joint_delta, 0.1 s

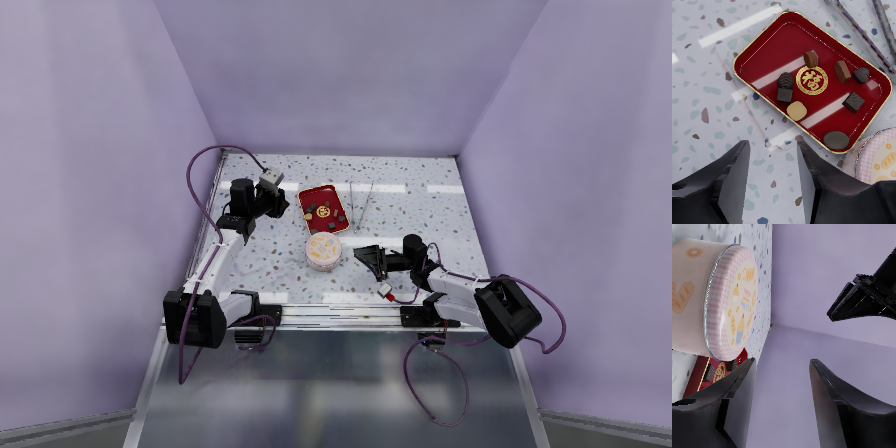R joints 32 65 9 33 -58 -113, 171 -49 138, -3 98 -19, -7 19 98, 39. L joints -5 64 47 -11 23 9, 336 207 206, 76 -47 -44, -50 -86 5, 35. Camera -177 48 959, 49 -3 -87, 0 -100 3

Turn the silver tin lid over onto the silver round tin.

R511494492449494494501 L500500500500500500501
